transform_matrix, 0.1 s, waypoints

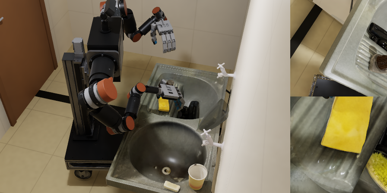R 442 -73 13, -37 6 -93, -89 27 37, 94, tips -100 -48 145, -134 -161 144, -105 -176 142, -77 -193 139. L 410 360 163, 1 -1 -100, 72 -69 1, 99, tips -103 48 144, -132 166 143, -102 181 142, -71 192 139. Base. Head 0 43. Camera 345 -1852 1720, -2 73 -69, 100 2 0
right matrix: -0.276 -0.887 -0.371 0.442 -0.960 0.273 0.061 -0.073 0.048 0.373 -0.927 0.013; gripper: 0.094; thumb: -0.100 -0.048 0.145; index: -0.134 -0.161 0.144; middle: -0.105 -0.176 0.142; ring: -0.077 -0.193 0.139
left matrix: 0.695 0.719 0.009 0.410 0.719 -0.695 -0.008 0.360 0.000 0.012 -1.000 0.163; gripper: 0.099; thumb: -0.103 0.048 0.144; index: -0.132 0.166 0.143; middle: -0.102 0.181 0.142; ring: -0.071 0.192 0.139
base: 0.000 0.000 0.000
head: 0.000 0.749

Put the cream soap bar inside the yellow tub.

right matrix: -0.537 -0.824 -0.184 0.465 -0.844 0.529 0.092 -0.174 0.022 0.204 -0.979 0.067; gripper: 0.097; thumb: -0.100 -0.049 0.145; index: -0.133 -0.160 0.144; middle: -0.104 -0.175 0.142; ring: -0.076 -0.192 0.139
left matrix: 0.697 0.717 0.009 0.410 0.718 -0.696 -0.007 0.360 0.001 0.011 -1.000 0.163; thumb: -0.103 0.047 0.144; index: -0.132 0.167 0.143; middle: -0.103 0.182 0.142; ring: -0.071 0.193 0.139
head: 0.000 0.743
